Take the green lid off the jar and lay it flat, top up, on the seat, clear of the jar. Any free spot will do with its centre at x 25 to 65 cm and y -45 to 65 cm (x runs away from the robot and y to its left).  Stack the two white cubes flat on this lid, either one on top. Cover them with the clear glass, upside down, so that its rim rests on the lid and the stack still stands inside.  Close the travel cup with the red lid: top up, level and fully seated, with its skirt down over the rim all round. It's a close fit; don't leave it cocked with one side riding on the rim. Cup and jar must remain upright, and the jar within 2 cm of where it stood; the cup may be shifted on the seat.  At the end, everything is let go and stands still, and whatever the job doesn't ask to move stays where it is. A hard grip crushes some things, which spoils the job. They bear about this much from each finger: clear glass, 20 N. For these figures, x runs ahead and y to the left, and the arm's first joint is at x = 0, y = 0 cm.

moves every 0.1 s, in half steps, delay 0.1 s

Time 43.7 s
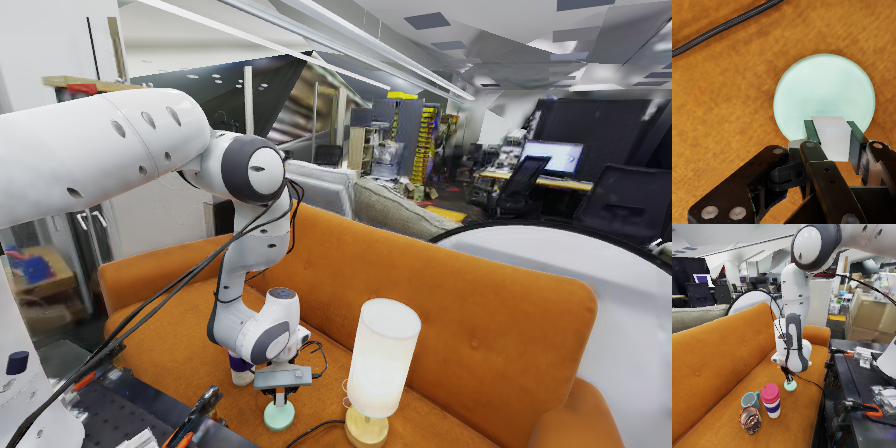C520 R475690393500600494401499485025e456522371

R496496501
R496496501
R498496498
R498496498
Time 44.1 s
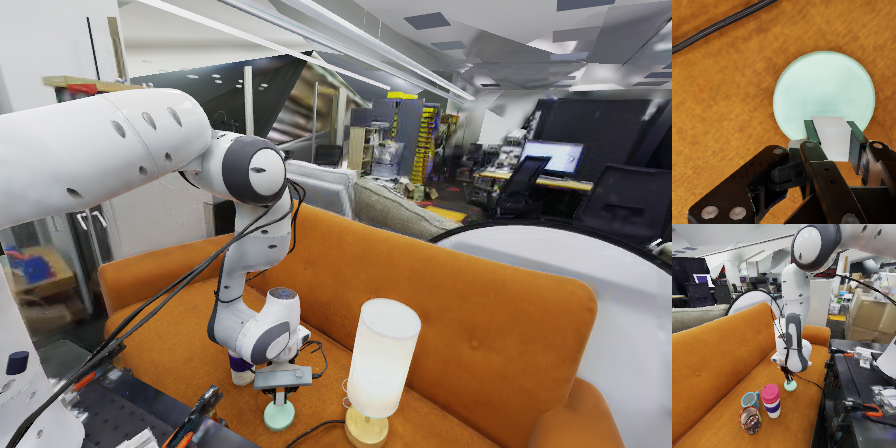C520 R475690394500600495401499485025e457522371

R498496498
R500496498
R500496498
R500500490
R503506481
R502512475
R504520473
R502524477
R502528486
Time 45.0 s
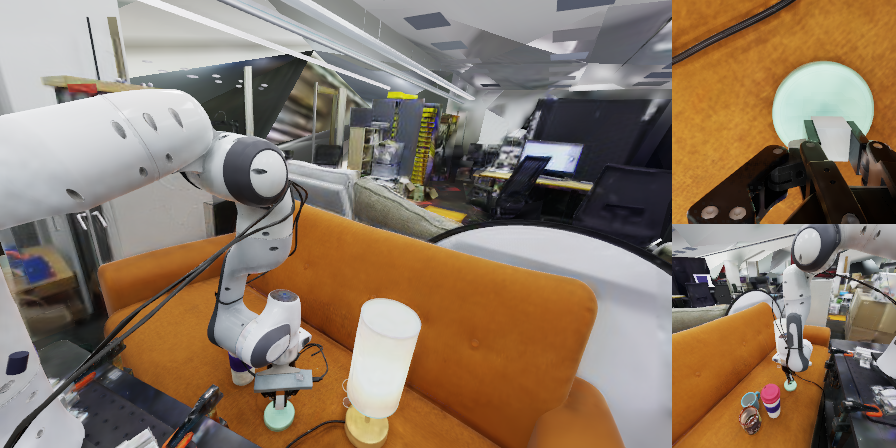C520 R475691391499600494401498485025e458522370

R501524494
R502518500
R505514503
R507512503
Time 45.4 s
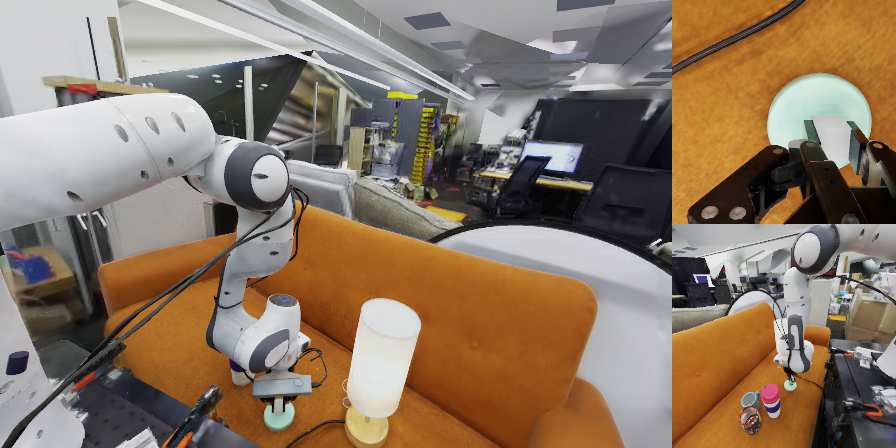C520 R475693389498600494401497485025e459524369

R507512503
R505512503
R504512501
R504508501
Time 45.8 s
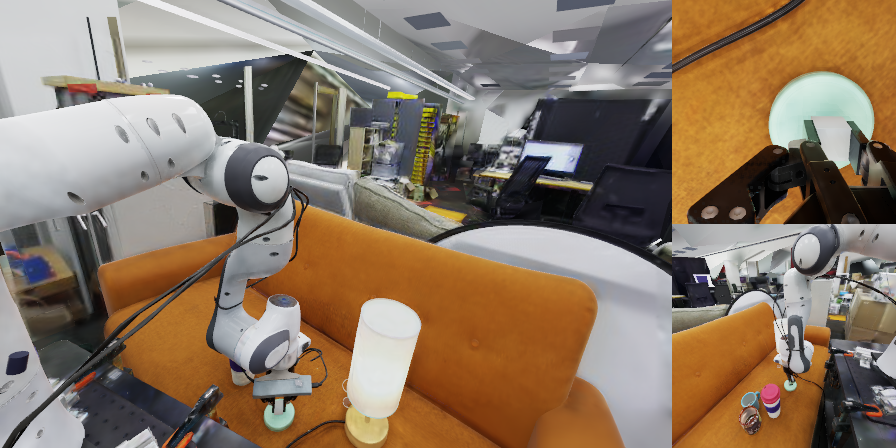C520 R475693390499600494401498485025e459524369

R504506499
R504502499
hold
hold
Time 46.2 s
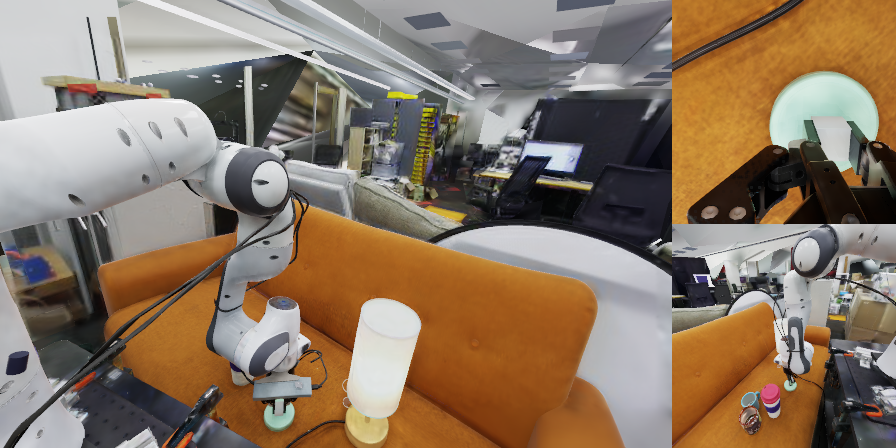C520 R475695390499600495401498485025e459526369

hold
hold
hold
hold
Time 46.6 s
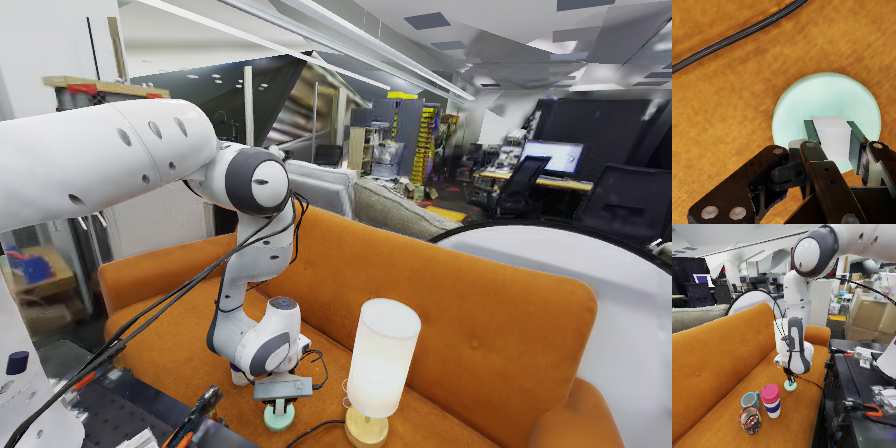C520 R476695390499600495401499485025e459526370

hold
hold
hold
hold
R500498500500502500525
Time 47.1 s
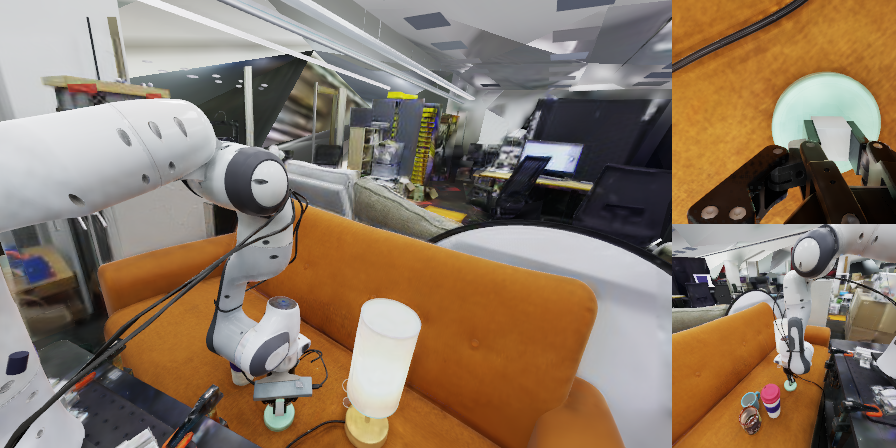C520 R476695390500600494401499484025e458526370

R498498500500502500525
R498498500500502500525
R498498500500502500518
R498498500500502500509
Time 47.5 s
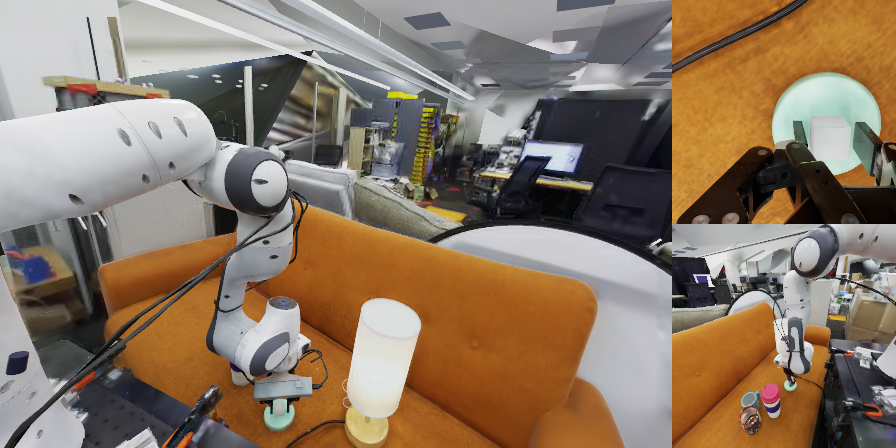C520 R476695390500600494401499484049e458526370

hold
hold
hold
hold
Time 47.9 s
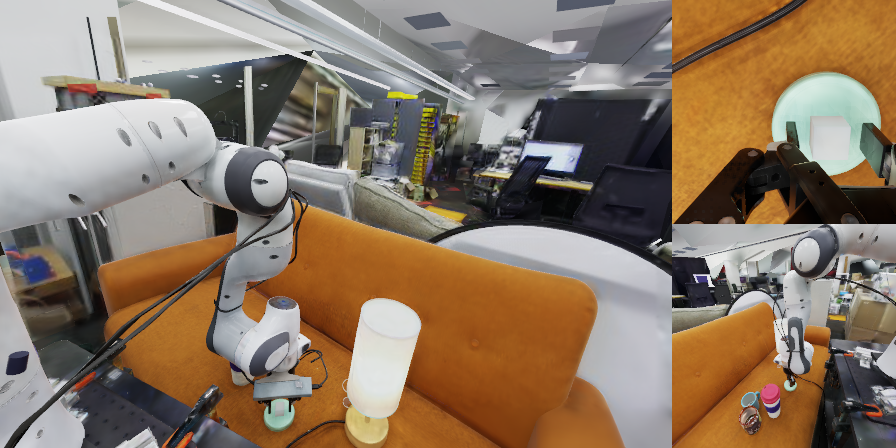C520 R476695390500600494401499485050e458526370

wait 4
R500484498
R500472500
R501440496500502500500
R503412493498504500500
R508394474497516505500
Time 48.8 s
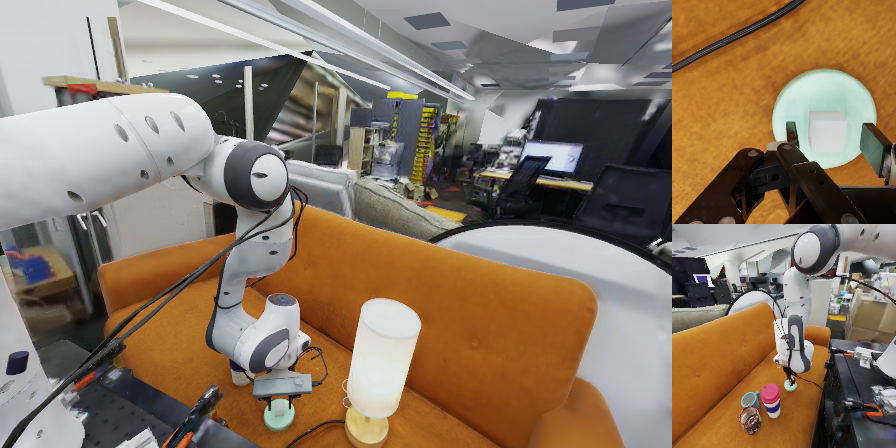C520 R476691390500600495401499485050e458522369

R513384455495526507500
R518376424492544513500
R523370403493556517500
R523362389493566521500
